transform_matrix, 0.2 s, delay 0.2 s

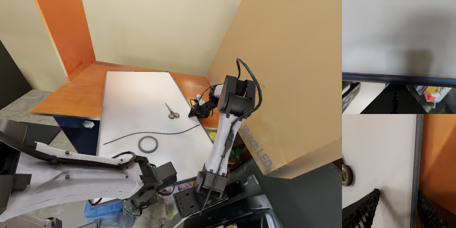R 416 -401 28, 35 31 -88, -2 -94 -34, 61. L 51 1 9, 5 3 -100, -1 -100 -3, 0. Camera -77 15 566, 67 -34 -66, -33 -93 16
right matrix: 0.938 -0.021 0.346 0.416 -0.137 -0.940 0.314 -0.401 0.318 -0.342 -0.884 0.028; gripper: 0.061
left matrix: 0.999 -0.009 0.046 0.051 -0.010 -0.999 0.032 0.001 0.045 -0.033 -0.998 0.009; gripper: 0.000

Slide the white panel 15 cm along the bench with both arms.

right matrix: 0.955 0.007 0.297 0.415 -0.086 -0.950 0.299 -0.322 0.284 -0.311 -0.907 0.034; gripper: 0.094
left matrix: 0.993 -0.069 0.099 0.088 -0.063 -0.996 -0.065 0.030 0.103 0.059 -0.993 0.027
